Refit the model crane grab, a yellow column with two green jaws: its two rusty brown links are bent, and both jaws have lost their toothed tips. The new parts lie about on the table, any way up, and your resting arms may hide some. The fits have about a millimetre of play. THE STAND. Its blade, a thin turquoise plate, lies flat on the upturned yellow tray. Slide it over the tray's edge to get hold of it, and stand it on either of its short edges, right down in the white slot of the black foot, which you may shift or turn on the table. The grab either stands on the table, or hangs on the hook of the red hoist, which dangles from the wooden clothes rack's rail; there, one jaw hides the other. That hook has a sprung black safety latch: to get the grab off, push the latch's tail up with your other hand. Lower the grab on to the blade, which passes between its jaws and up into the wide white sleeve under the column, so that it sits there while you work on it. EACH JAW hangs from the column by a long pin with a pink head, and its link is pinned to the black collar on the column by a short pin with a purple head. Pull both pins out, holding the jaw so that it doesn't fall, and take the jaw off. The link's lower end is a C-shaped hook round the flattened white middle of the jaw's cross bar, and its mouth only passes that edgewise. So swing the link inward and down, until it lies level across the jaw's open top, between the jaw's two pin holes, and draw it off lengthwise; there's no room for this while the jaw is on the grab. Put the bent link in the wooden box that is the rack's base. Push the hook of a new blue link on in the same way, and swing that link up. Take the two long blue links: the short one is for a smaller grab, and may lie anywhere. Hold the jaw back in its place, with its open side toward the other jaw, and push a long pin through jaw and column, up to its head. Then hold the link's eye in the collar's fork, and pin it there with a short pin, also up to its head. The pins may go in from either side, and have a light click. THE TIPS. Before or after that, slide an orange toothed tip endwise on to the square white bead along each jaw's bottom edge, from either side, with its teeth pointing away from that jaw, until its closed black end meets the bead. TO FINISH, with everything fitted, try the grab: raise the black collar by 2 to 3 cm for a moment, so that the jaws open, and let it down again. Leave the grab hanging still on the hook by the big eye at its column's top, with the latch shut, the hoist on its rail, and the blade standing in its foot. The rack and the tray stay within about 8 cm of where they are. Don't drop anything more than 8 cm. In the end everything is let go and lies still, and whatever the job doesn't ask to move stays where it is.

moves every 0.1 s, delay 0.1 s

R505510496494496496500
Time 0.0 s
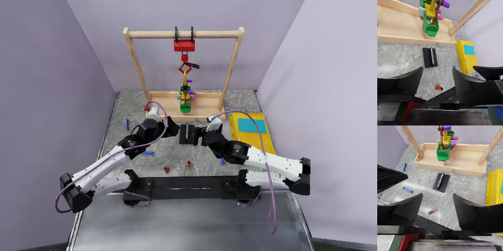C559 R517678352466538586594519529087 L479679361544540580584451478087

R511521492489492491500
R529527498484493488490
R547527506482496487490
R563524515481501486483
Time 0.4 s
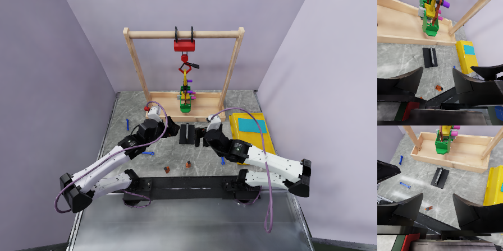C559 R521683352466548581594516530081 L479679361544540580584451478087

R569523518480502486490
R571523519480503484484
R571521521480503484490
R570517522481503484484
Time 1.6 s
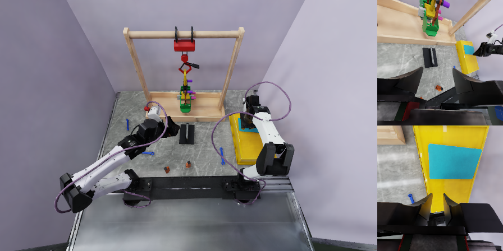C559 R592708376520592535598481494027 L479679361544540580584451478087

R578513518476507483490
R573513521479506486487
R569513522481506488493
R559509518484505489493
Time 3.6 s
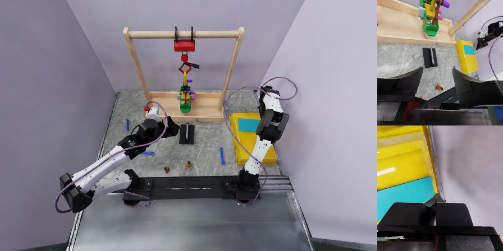C559 R632719391544590496589456492000 L479679361544540580585451478087

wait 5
R500502501
R501506501502500500500
R501508499
R501511497
R500513494
R500512493
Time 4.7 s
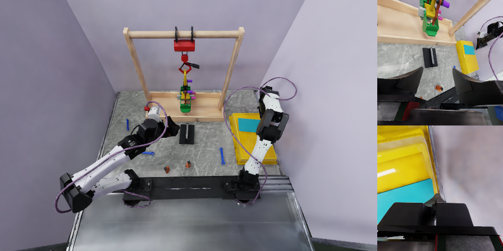C559 R632721392544590497589456492000 L479679361544540580585451478087

R501510495
R501509496
R500508496
R499509496
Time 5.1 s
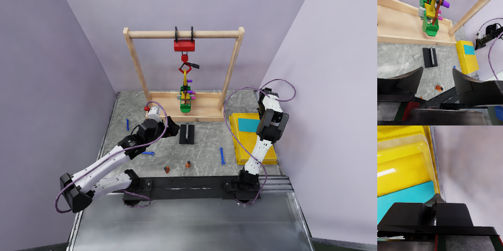C559 R632723391544590497589456492000 L479679361544540580585451478087

R499510494499500501500
R499510494
R499508494499501501500
R498508493
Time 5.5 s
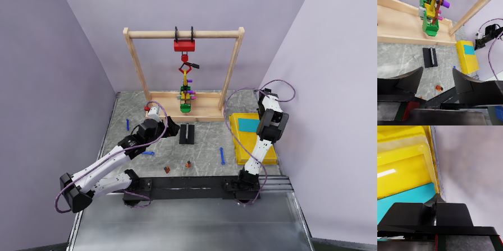C559 R632724391544590497589456491000 L479679361544540580585451478087

R493507494
R488507494
R484506495
R481505496
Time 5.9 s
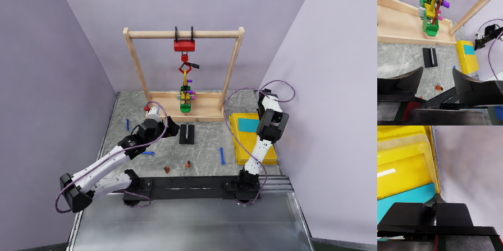C559 R632725391544590497589456492000 L479679361544540580585451478087

R478504497
R474505497
R473505496
R473504495499502502500
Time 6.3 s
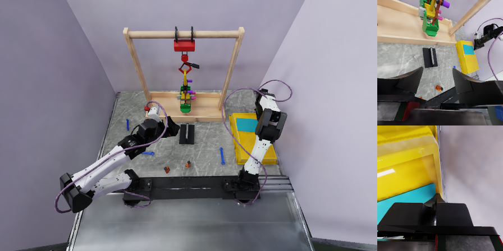C559 R629725392546589497589454492000 L479679361544540580585451478087

R474504494499502503500
R475504493499502503500
R477504493499502504500
R479505492499502504500
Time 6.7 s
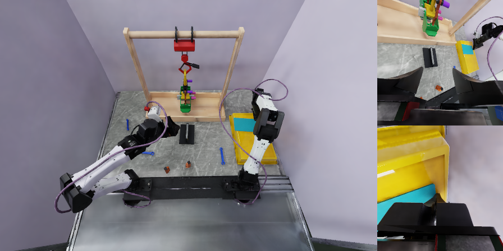C559 R625725393547588497588453492000 L479679361544540580585451478087

R479504492499502504500
R478504493499502504500
R479504493499501504500
R481504493499501504500
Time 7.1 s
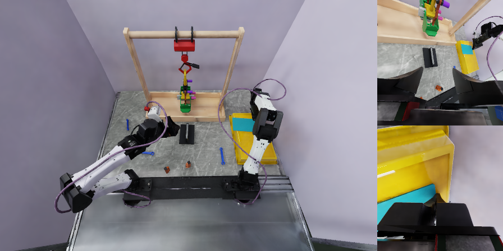C559 R622725393547588497588453492000 L479679361544540580585451478087

R485504492500501504500
R487504492500502504500
R488504492500502504500
R488504492500502504500
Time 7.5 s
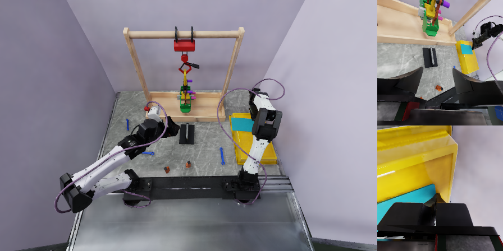C559 R621725393547588497588453492000 L479679361544540580585451478087

R489504493500502504500
R490504493500501503500
R491504494499501503500
R493504496499500503500
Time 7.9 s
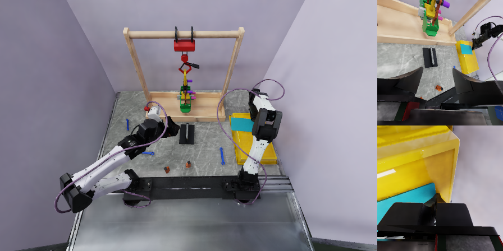C559 R620725392546588497588453491000 L479679361544540580585451478087

R495504499
R496504499
R496503499
R496503500
R496503500
R502501497499500501500 L512491506502500493500
R508499495498500500500 L524483513504500485500
R507493491496500501500 L544486523502500479494
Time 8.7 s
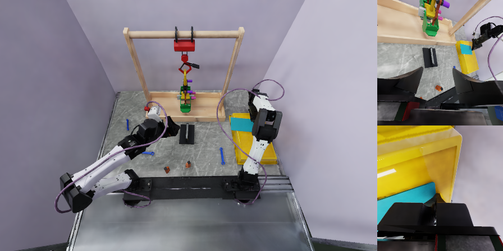C559 R619725391546589496588454491000 L480679361544540581584450478087

R506487488495501501500 L561491529501501475494
R504473493497500500500 L573499531499502472489
R505458501501499498500 L578500530499502469493
R519445506507502495500 L579498525499502465488
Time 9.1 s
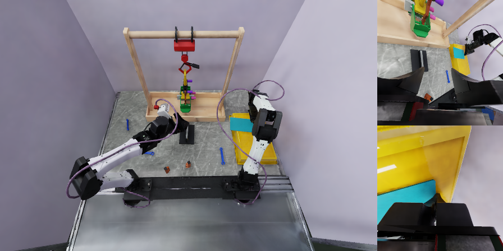C559 R618725389543590493590456493000 L493683368548537580577440481080

R535435508513505491500 L578496521499502463493
R545435504514507489500 L578499515499502461488
R552437499514508488500 L577502511498503461492
R546448499511507488500 L577505508497502460487
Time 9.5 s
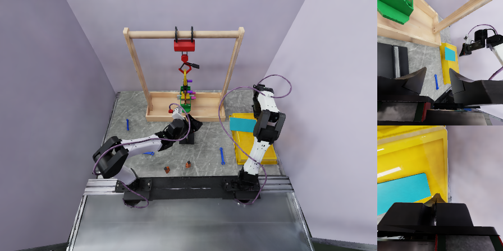C559 R621714390542591497590458486000 L517697374557531576560421487065

R537458499508504489500 L577506506497502460492
R527467501505501490500 L578504507497501460487
R522471501504500490500 L577506507496501461492
R520472503504500490500 L573509507497500465488
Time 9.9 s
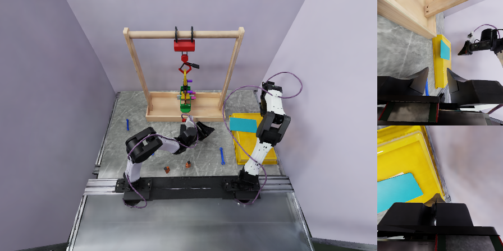C559 R627709389543590499588458479000 L539714374566523571538408494051

R520473503504500490500 L568513507497500469493
R520472503505500490500 L558507506498500473491
R520473503505499490500 L550502505498500475495
R519475502504499490500 L535492505499499479495
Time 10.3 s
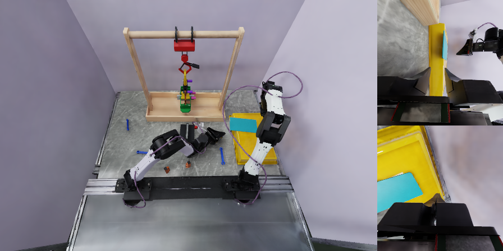C559 R628707389544590500588457479000 L559727375571513569517402500040

R516480500502500492500 L525485505501499482500
R512488501501500494500 L514482504501498487500
R506498501500500497500 L508480504502498490500
R501504500 L505482503502498493500
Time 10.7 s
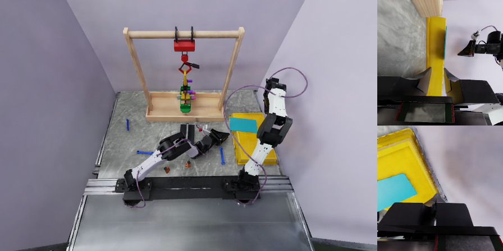C559 R632700390550586503585452477000 L566729376572506569506400502037

R499506500 L505483503502499494500
R499506500 L505484502502499494500
R498506500 L505484502502499494500
R498506499 L505486502502499495500
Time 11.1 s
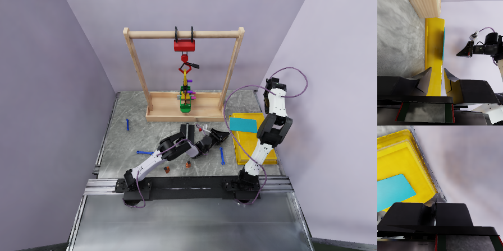C559 R633700390551586503584451477000 L566727376572504570504400502037

R498506499 L503492500502500497500
R498506499
R498505499 L499503500
R498504500 L499505500
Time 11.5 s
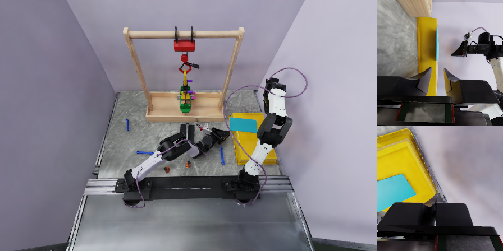C559 R633701390551586503584451477000 L567724376572500570499400500037

R499503500 L500504500
R499502501 L500502500
hold
hold
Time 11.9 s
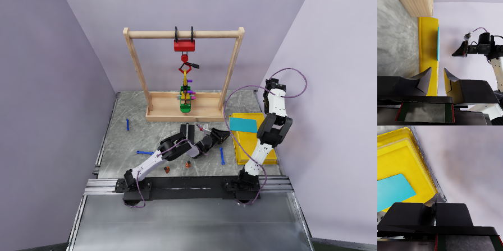C559 R632701389551586503584451478000 L567724376572500570499400500037

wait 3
L505503504500501503500
L510505508500502505500
L514504513500503505500
L517506513500503505500
L511509510499503505500
L508511512499502505500
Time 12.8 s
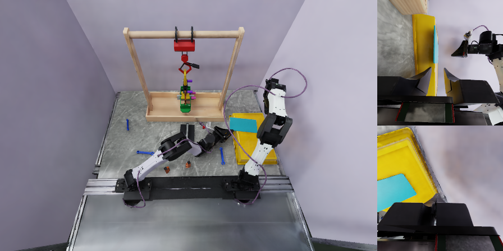C559 R632701389550586503585451478000 L572722378573499569500400499037

L507512511498501505500
L508509511499501504500
L506507509499501503500
L505506508499501503500
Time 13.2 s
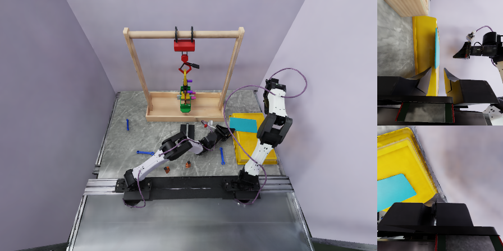C559 R632701389550586503585451478000 L575724381573501569502400499037

L505505509
L505505510
L505504510
L503505508
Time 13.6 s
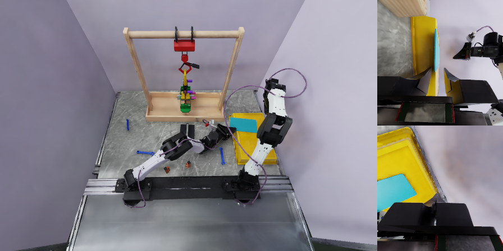C559 R632702389550586503585451478000 L577723383573501568502400499037

L502506506
L500506505
L500506504
L499505503
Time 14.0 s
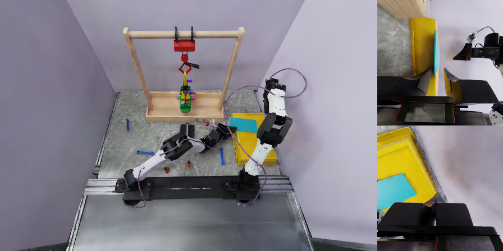C559 R632702389550586503585451478000 L578724384573501569502400500037

L499505503
L499504503
L500503502
hold
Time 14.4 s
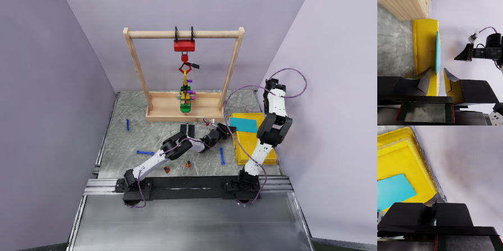C559 R632702389550586503585451478000 L577725384573503568504400500037

hold
hold
hold
hold
L500499500501500499464
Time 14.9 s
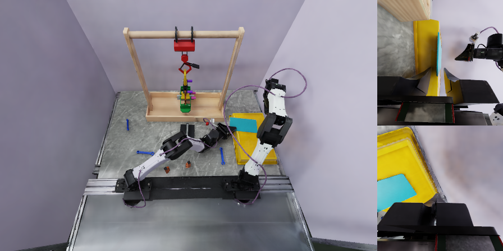C559 R632702389550586503585451478000 L577725385573504568504400500037

L500499500501500499464
L500499500501500499476
L499505499
L499504499
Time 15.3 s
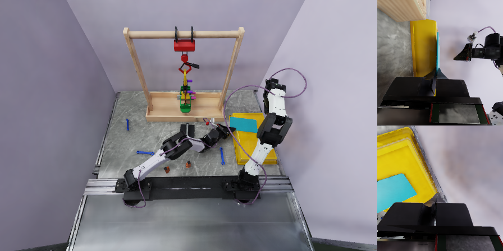C559 R632702389550586503585451478000 L578724385573502568503400499003

L499504499
L499506499499500502498
L499508499
R499500505502499500500 L499500499
R499500510504497501500 L499492499498500503498
R489502515508491505514 L496485499499500506498
R480503518512485509506 L494479498499500509498
R459502508514475513507 L480474496499500518498
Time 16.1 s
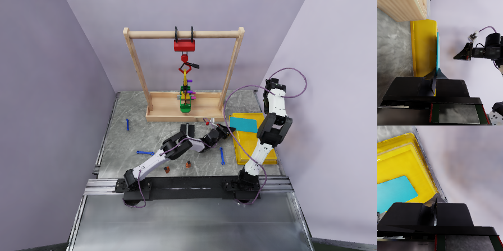C559 R632703392549587507586454478005 L578724385573502568503400500003

R441495497517467516500 L467472494499500527498
R426485492522460517505 L446467492500499535498
R419479494527457518500 L431465491500499541498
R419483496528456519506 L419466490501498544498
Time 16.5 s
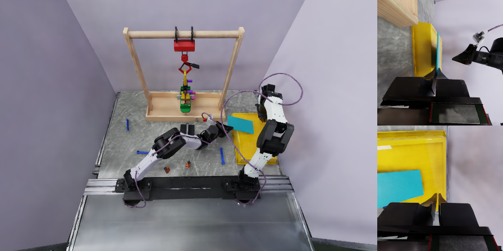C559 R616705387530592526595470497007 L569715382572518567524403500003

R418491495526455519500 L413468489501498546498
R418494494526455519507 L410471488502498547498
R417494492526454519505 L408474488503497548498
R417490492527454520507 L406476488504496549498
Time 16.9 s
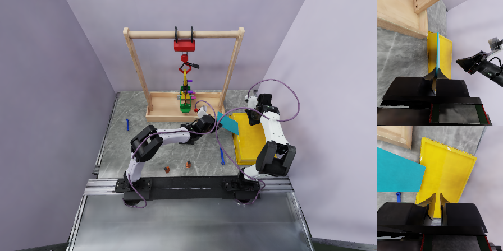C559 R597703383503587549596483523012 L551703380563539567554416498003

R418487492529455520500 L404477488504495550498
R417486491529455520507 L407467491506496548498
R417487488530455520500 L411452494509496545498
R418484487531454519507 L422440497512497538498
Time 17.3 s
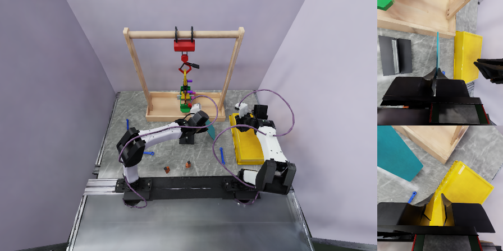C559 R573703377463570561581492558021 L524701375535566567590456496003

R419483487532455519500 L430436498513497532498
R420482485532455519507 L440446498512497527498
R421482483532456519500 L447456497510497524498
R427491478526459518506 L457470498509496517498
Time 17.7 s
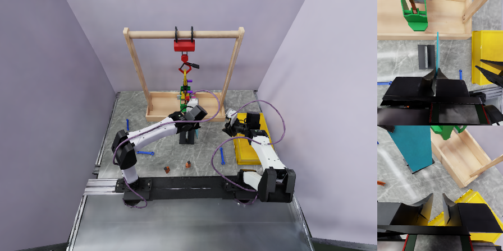C559 R551702373430547554555488582028 L509690374515569571599487492003

R432499475521462516500 L467478499508496512498
R442503476517467514505 L476483501508496506498
R451504478514471513500 L482487501508496502498
R464498483512478511500 L484487501508496500498
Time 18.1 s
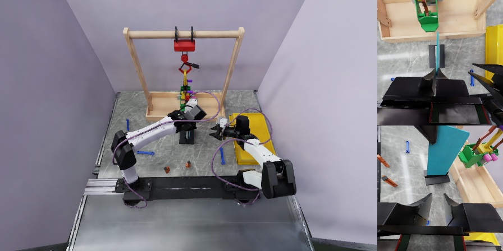C559 R532705367410530533528480594034 L502691373506570571600500491003

R474494487511483509500 L487483502508496499498
R484493489508489507500 L488479502508496499498
R491495489505492505500 L489478502508496499498
R495499489502494503500 L489478502508496499498
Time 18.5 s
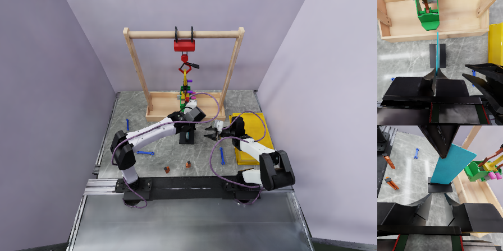C559 R525704366405521523517473595035 L502692373506570571600501491003

R496501489500495502500 L488478503508495499498
R496503488499495502500 L488479503508495499498
R497503489499495502500 L490484503506496499498
R497503490499496502500 L494493502503497500498
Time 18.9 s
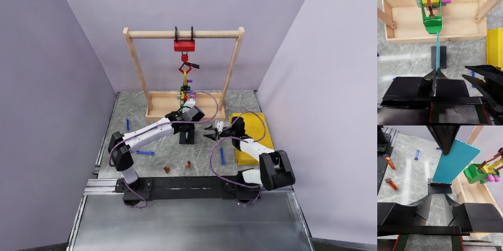C559 R524704365404519522516471595035 L499687373505567575600500493003

R498502493499497501500 L498501501
R499501496 L501506500
L502507500
L502507500
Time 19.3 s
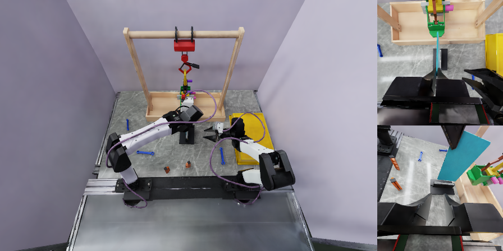C559 R524704363403518518513472595035 L498685374504564577600501495003

L503507500
L503506500
L503506500
L502506500
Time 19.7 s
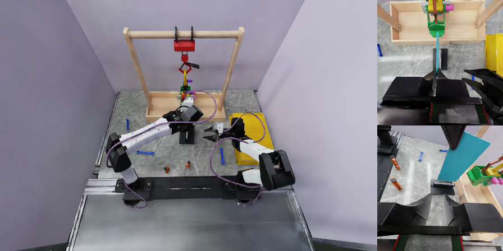C559 R523704363403518518513472595035 L498685374503564577600500495003

L502503500
hold
hold
hold
